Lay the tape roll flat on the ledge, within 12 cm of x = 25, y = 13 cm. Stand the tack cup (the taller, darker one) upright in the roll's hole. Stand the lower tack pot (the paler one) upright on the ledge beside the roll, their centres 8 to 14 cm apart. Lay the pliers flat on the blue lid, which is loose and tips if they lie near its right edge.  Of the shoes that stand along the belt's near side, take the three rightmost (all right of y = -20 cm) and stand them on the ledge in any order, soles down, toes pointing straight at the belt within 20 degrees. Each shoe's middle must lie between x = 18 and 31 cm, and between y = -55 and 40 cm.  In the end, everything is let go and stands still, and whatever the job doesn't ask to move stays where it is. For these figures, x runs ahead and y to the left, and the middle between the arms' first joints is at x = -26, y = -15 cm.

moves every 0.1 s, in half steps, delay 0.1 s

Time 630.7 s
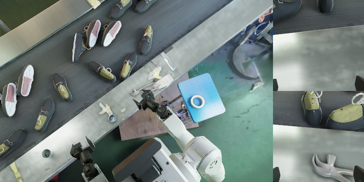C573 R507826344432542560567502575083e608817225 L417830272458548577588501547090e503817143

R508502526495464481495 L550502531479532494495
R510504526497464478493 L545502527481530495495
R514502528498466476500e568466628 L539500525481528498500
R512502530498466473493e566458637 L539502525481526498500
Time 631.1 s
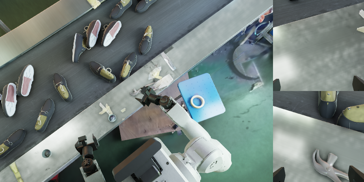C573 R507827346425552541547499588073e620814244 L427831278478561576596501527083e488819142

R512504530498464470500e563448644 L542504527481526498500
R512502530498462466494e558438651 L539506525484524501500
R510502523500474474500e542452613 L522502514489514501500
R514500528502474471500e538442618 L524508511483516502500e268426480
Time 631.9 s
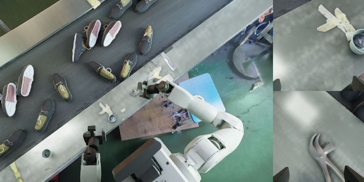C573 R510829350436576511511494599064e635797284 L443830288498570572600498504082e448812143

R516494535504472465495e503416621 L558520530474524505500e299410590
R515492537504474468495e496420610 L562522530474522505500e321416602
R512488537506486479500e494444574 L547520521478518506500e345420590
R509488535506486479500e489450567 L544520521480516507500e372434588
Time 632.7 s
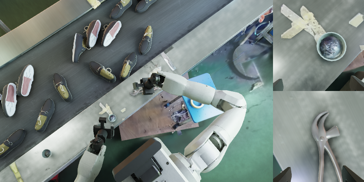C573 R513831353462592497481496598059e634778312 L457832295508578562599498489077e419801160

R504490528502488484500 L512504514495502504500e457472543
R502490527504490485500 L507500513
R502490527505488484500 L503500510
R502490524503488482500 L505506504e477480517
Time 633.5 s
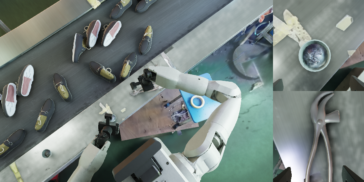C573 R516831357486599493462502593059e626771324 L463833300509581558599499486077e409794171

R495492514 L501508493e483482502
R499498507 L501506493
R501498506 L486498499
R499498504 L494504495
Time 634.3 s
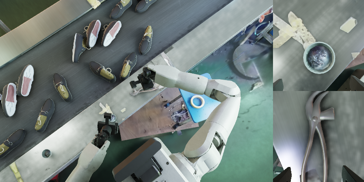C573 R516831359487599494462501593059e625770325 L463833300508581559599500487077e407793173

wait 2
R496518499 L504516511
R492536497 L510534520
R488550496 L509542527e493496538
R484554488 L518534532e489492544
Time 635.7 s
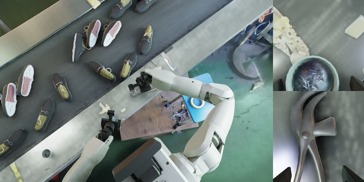C573 R513846360487599496462499593059e620779322 L465847308508581558599500487071e405790184

R497514490498498499460 L503496502500502500475e486484515
R498504496500498500460 L502500501500500500489e482480517
R497502500502498501460 L503498502498502499490
R497502500502500501466 L495496506500500500490
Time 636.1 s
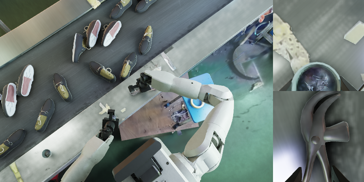C573 R513848358488599494462501592034e619781321 L466847309508580559599500487050e403788186

R497502500502500501466
R499502502502500501466
Re496514492 L494480495e481474505
R498504499e496516489 L482458494e470462502
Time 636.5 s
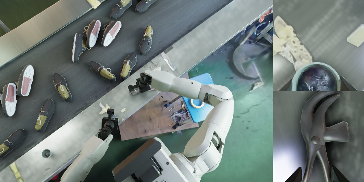C573 R513848359487599495462500592034e619781321 L465846309508581559599500487050e402787186

R504488495 L462448493
R508468496 L446446498
R522458504 L461472495
R531456506 L485492493
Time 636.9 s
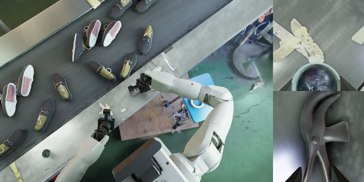C573 R513848357487599494461501592034e620782320 L459839307507580559599500487050e398781185

R535458520 Le487480510
R529464518 L506498502e488480516
R522474507 L499492507
R518478503e513498493 L493484515
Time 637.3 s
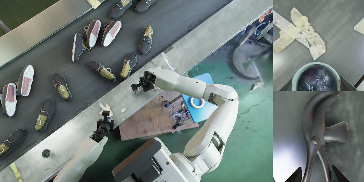C573 R518842358487599494462501592034e625777320 L459840305508582557599499487050e396778184

R515480507e510500493
R514482505 L506506495
R513486503 L504502498e490482510
R515482507 Le489480511
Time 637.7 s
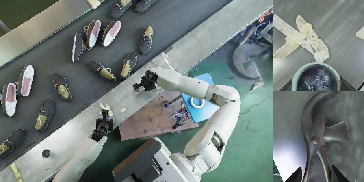C573 R521840358488599493462501592034e627776319 L458839306508581558599500487050e395778185

R511478511 L496492505
R507482510 L496494505
R502486507 L504506495
R499490504 L502506494
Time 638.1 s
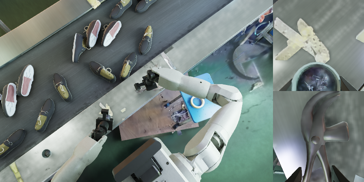C573 R523839359488599494462501592034e629775319 L458838307508581559599500487050e394776186

R501490506 L500504497
R501488506
R500492503
R500496503
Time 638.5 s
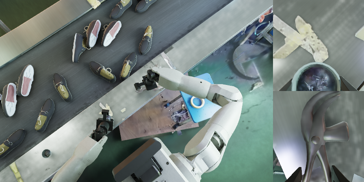C573 R523838359487599494462500592034e629775319 L458838306508581558599500487050e394776186

hold
hold
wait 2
R522500504500502500490 L482502494
R541502506 L464504487
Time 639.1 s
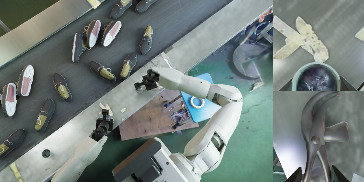C573 R523838359487599494462501592034e630774319 L458838307508581558599500487050e394775186

R561504512501506498490 L443506482
R572514508500506497490 L430506479
R574516502498506496490 L430506479
R573514503498504496490 L433506479
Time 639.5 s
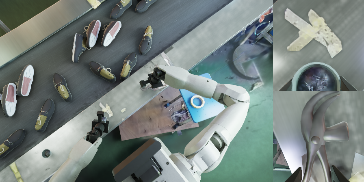C573 R533837362486599495465500594034e637768317 L450839304509581558599499486050e391771180

R573512503500504497490 L439506481
R571510507501506498490 L443506482
R574510506500506497490 L451508485
R576514503498504496490 L458510485
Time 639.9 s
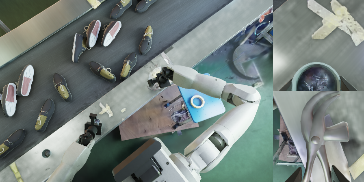C573 R546839364486599496469500595034e645759314 L439840300509581558599499486050e389767174

R576516503498504496490e533434493 L470518490
R578516507500506497490e528422499 L481522493
R578514507500506497490e520392513 L491522495
R572516502e507370530 L498522496e509516495
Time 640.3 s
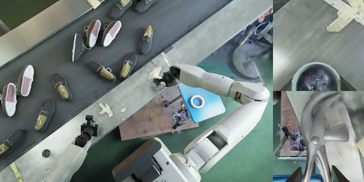C573 R556840365486599496472500596034e650748314 L433843299508581559599500487050e389766172

R566514503e492352547 L500514497e509516495
R557502511501504496490e482358549 L505512494
R559500518504506498490e472352549 L506514495
R559510505498504496490e473378542 L504510498
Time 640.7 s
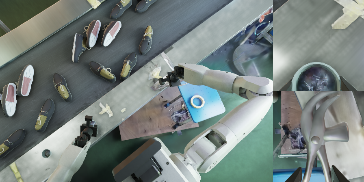C573 R563841366485599496473500596034e650733317 L433845299507580559599500488050e390767171

R572510508499506494490e473388532 L504514498
R577504519501506496490e479402521 L504510498
R580498527504506495490 L504506498
R571494529504506498490 L504504498
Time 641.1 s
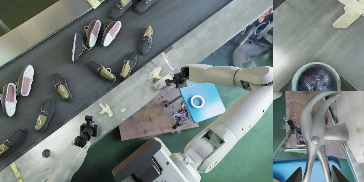C573 R576844364487599493477503597034e647715322 L432846299507581559599500488050e390768171

R559492528504504501490 L504504498
R561496522503504500490 L504504498
R567500519503506500490 L503502500
R568502520503508500490
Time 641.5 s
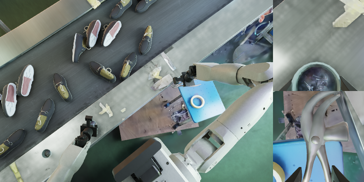C573 R588845367486599495480502598034e645707323 L432846299507581559599500487050e390768171

R567500521502506497490
R564506522504506498490
R564514519503506500490
R556530516
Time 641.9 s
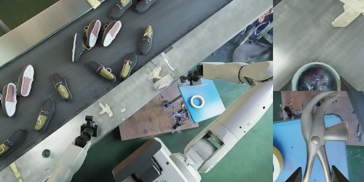C573 R600846370486599496483501599034e645704322 L433846299507581558599500487050e390768171

R551544512501504498490
R534556506
R524564496497504500490
R515546491
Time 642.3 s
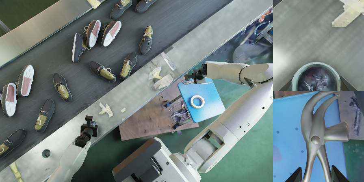C573 R608852374486599499485499599034e647709321 L433846299507581558599500487050e390768171

R510540490
R509538495
R508526503
R506524502
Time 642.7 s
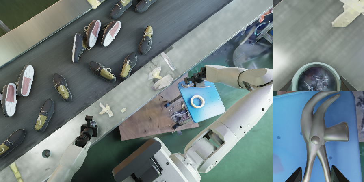C573 R608860372486599496486502599034e649718319 L433846299507581558599500487050e390768171

R507524498
R506522502
R507520498
R506520495
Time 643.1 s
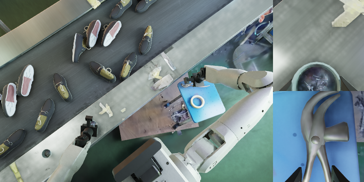C573 R608863373486599497486501599034e651723318 L433846299507581558599500487050e390768171

R505518496
R506518499
R507520498
R507516498
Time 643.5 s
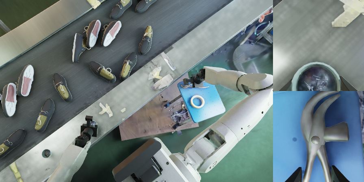C573 R608867372485599497486501599034e651727317 L433846299507581558599500487050e390768171

R505510496
R507506498
R508504499
R508504499
R508504499
R507504501
R507502501
R504502501
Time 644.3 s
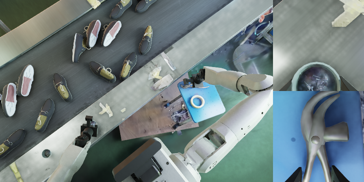C573 R608867373486599497486501599034e652728316 L433846299507581558599500487050e390768171

hold
hold
R503500500501500498522
R501500498500500500522
R499500502502500501521
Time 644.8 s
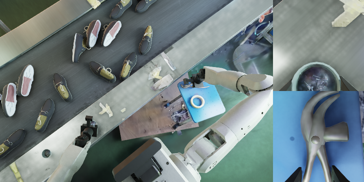C573 R609867373486599498486500599043e652728317 L433846299507581558599500487050e390768171

R496500495499500502505
R499478494
R504456495
R514442485498498509496
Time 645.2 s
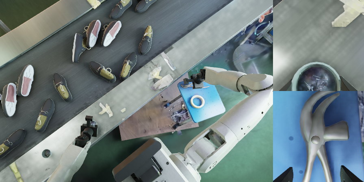C573 R609866372486599497487501599055e651725317 L433846299507581558599500487050e390768171

R521438483501498518500
R531456466497498523492
R533470457496498525495
R521478463498500526494
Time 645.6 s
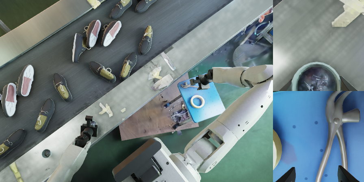C573 R615857366473596495486501599048e648709321 L433846299507581558599500487050e390768171

R518482463499500524500
R509488482499500514500
R507488488499500512500
R503484490501502516500
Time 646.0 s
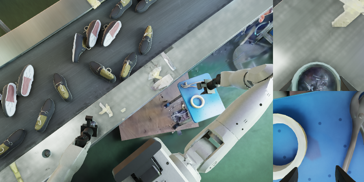C573 R618856357460591493486502599043e648706320 L433846299507581558599500487050e390768171

R505488491501502511500
R515494487498500506500
R506492489498500509500
R503492492501500508500
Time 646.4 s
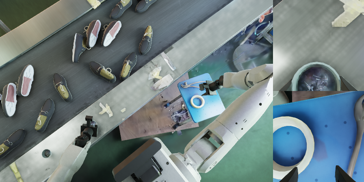C573 R619854355453588492486501599043e648705320 L433846299507581558599500487050e390768171

R507494491499500507500
R507494491499500507500
R504494495501502506500
R505494494501502506500
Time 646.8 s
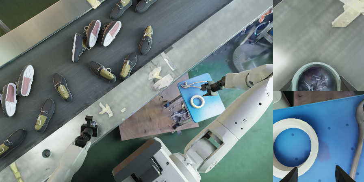C573 R620853353449586492486501599043e648704319 L433846299507581558599500487050e390768171

R505494491499500507500
R502494497
R500496503
R498498503
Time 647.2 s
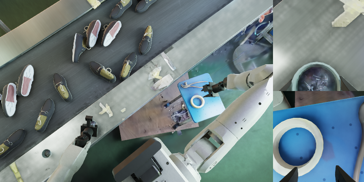C573 R621852351446584492486501599043e648704319 L433846299507581558599500487050e390768171

hold
hold
R490514503 L500500500500500500522
R482530504 L500500500500500500522
R479540504 L500500500500500500516
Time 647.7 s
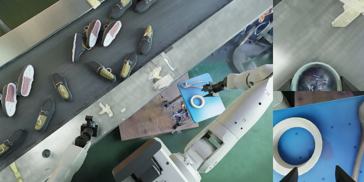C573 R621853353447584492486500599043e649705319 L433846299507581558599500487061e390768171

R475546493 L500500500
R479542489 L499476492
R482536491 L498450483
R484528498 L480442470
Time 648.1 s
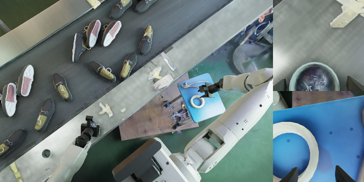C573 R617860352446584492486501599043e651713318 L434845298508581559599500487070e390767170

R483524499 L452450461
R487522497 L434472454
R488520496 L433486453
R491516495 L436490456
